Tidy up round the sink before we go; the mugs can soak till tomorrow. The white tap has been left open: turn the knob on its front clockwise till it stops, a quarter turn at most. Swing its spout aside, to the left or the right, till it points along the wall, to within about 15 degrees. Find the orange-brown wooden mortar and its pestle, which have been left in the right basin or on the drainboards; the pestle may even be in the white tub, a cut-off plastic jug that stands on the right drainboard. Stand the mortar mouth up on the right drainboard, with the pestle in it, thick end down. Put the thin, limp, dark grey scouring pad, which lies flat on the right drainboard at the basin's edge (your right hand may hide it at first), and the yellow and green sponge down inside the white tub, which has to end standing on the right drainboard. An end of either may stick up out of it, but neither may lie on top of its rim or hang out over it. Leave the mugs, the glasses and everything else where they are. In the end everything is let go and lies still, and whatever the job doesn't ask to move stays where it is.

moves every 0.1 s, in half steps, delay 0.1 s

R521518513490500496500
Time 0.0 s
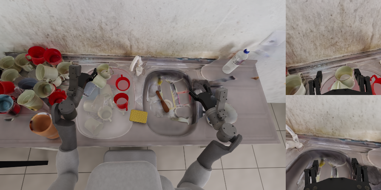C568 R583679336476526594597500524073e569707217 L441682358513527596599502486072e429707229

R541536528482500495500
R550540534480500493500
R548542534480500493468
R548544532480500493468
R548544532480502493478
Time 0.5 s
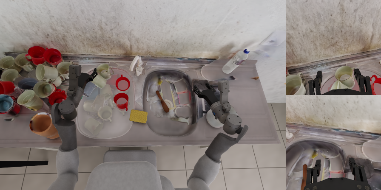C568 R593689342478542588597499525054e580703222 L441682358513527596599502486072e429707229

R550544532478502493494
R549544530478502495500
R549544530480504493500
R549544528480504493500
R551544528478504495500
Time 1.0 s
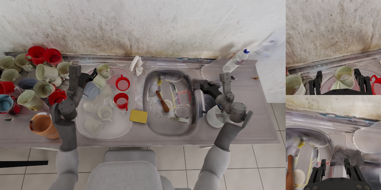C568 R605701350483559579597498523040e592696231 L441682358513527596599502486072e429707229

R553542528478504495500
R553538528478506495500
R549534526478506497500
R543528522482506497500
R529516513488504499500
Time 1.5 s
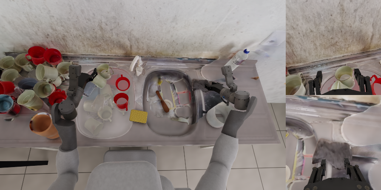C568 R617711356488574566598499519040e600687241 L441682358513527596599502486072e429707229

R522514509490504498500
R524514509490504498500
R520512509490504500500
R518508507492504500500
R514508505492504500500
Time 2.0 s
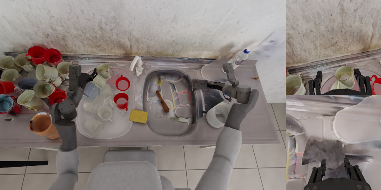C568 R623715358491580559599500516040e602681247 L441682358513527596599502486072e429707229

R512508505494504498500
R512506505494502498500
R512506505494502500500
R514504505494502500500
R508502504
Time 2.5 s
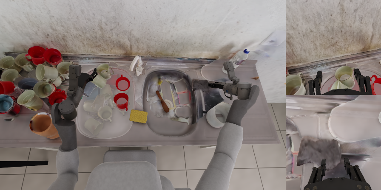C568 R626718359492583555599500513040e602678251 L441682358513527596599502486072e429707229

R504500502
hold
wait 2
R504522510
R505538518
R499542518
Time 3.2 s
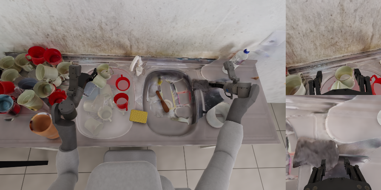C568 R627720361493584554599500513040e602677253 L441682358513527596599502486072e429707229

R499524512
R500520508
R500520508
R500522506
R500514506
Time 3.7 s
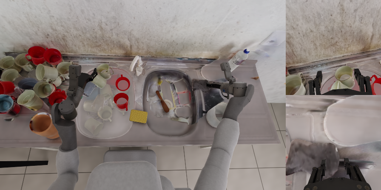C568 R627727364493584554599500513040e599677256 L441682358513527596599502486072e429707229

R500510502
R498510502
R498514500
R498512498
R498506500500500500482
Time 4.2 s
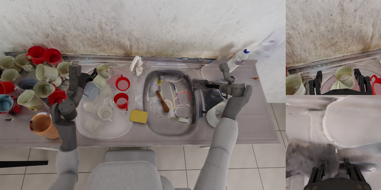C568 R628730364493584554599500513040e598677257 L441682358513527596599502486072e429707229

R498502502500500500482
R498504504500500500466
R498504506500500500475
R498504504500500500488
R498502502500500500490
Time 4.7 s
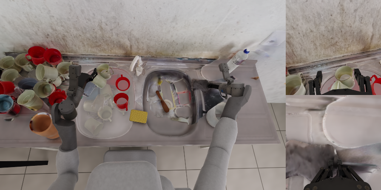C568 R628731365493584554599500513010e598677257 L441682358513527596599502486072e429707229

R498502500500500500490
R498500500500500500490
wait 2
R506460502
R512418501
R520390507
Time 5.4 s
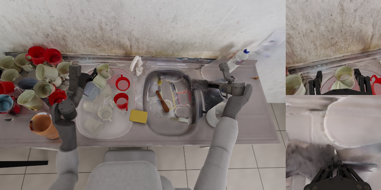C568 R627727364492585553599501513010e599675258 L441682358513527596599502486072e429707229

R520392507
R518388505
R520382505
R516382497502496500490
R512388489502494500490
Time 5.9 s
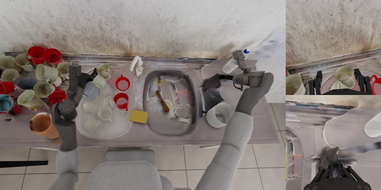C568 R631699365492584553599501514010e606664259 L441682358513527596599502486072e429707229

R505402476500492498490
R492410466500488498491e554438459
R489420442498482496491
R492426422498480492491
R494448422498484494491
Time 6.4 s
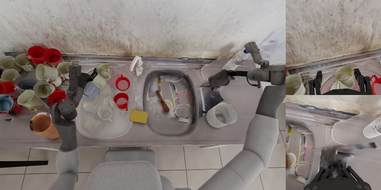C568 R628676356484584552596502526010e617649251 L441682358513527596599502486072e429707229

R495468426498488496491
R495478432498488496491
R499484430498488498491
R501490428498490498491
R502494424498492498491
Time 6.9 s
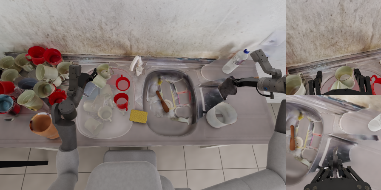C568 R626669338480585548593501538010e626639233 L441682358513527596599502486072e429707229

R500498454498494498491
R506500454498496498491
R499500438500494500491
R509498428498494496491
R507504446496496496491
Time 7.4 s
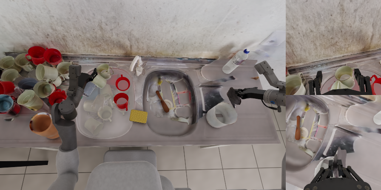C568 R626667323477585547590500543010e628633217 L441682358513527596599502486072e429707229

R502504458498496500491
R502502460
R504500462500498498491
R503498470
R501500476
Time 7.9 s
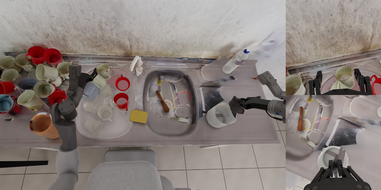C568 R627668312476586545589500546010e627626206 L441682358513527596599502486072e429707229

R501500482500498500491
R501498484
R501498484e493474484
R499498484e491470484
R503502482498498498491
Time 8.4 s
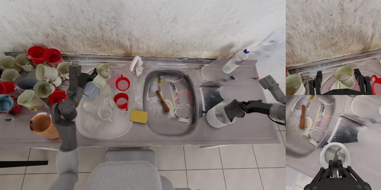C568 R627668308476586546588500547010e626623202 L441682358513527596599502486072e429707229

R499502488
R500500494
hold
hold
hold
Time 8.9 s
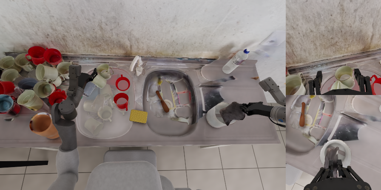C568 R627668306476586545588500548010e625621200 L441682358513527596599502486072e429707229

hold
hold
hold
hold
hold
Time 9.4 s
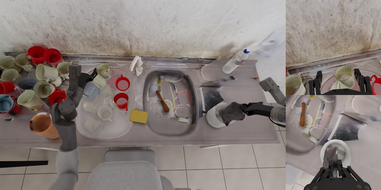C568 R627668306476586545588500548010e625621200 L441682358513527596599502486072e429707229

hold
hold
hold
hold
hold
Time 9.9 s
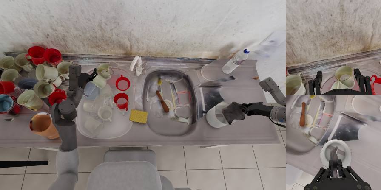C568 R627668306476586545588500548010e625621200 L441682358513527596599502486072e429707229

hold
hold
hold
hold
hold
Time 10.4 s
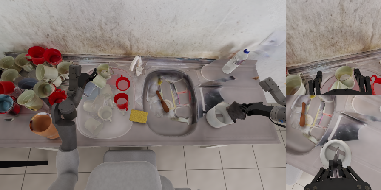C568 R627668306476586545588500548010e625621200 L441682358513527596599502486072e429707229

hold
hold
hold
hold
hold
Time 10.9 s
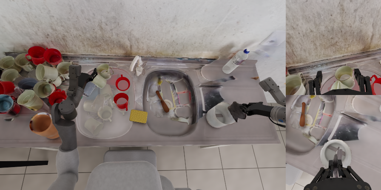C568 R627668306476586545588500548010e625621200 L441682358513527596599502486072e429707229

hold
hold
hold
hold
hold
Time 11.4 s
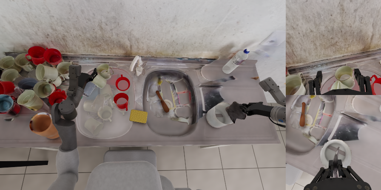C568 R627668306476586545588500548010e625621200 L441682358513527596599502486072e429707229

hold
hold
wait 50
R497506520
R494510540
R495536530
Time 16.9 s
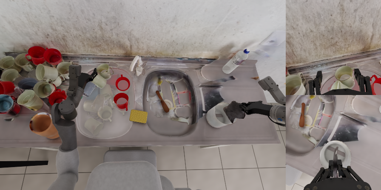C568 R626668309476586545588500548009e626622201 L441682358513527596599502486072e429707229

R498558510
R500572498
R500574496
R500574496
R502574494
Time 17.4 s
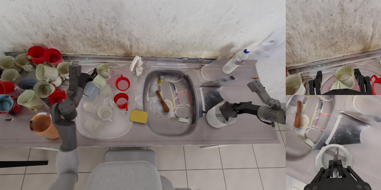C568 R626683312476586545588500548009e626624204 L441682358513527596599502486072e429707229

R502568494
R500560494
R498550494
R498530496
R498524498
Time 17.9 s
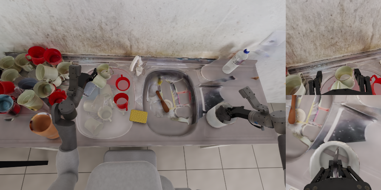C568 R627697311476586545588500548009e627624204 L441682358513527596599502486072e429707229

R498524500
R500526496
R500520498
R500518498
R502516500
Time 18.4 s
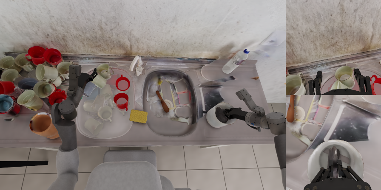C568 R626702310476586545588500548009e627625205 L441682358513527596599502486072e429707229

R502518498
R502516500
R502514498
R502508500498500500526
R502504500498500500526
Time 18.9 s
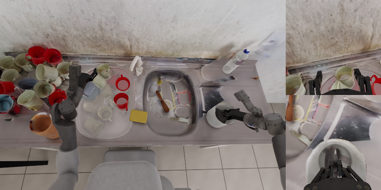C568 R627705310475586545588500548011e627625205 L441682358513527596599502486072e429707229

R502502500500500500520
R502502500500500500505
hold
hold
hold
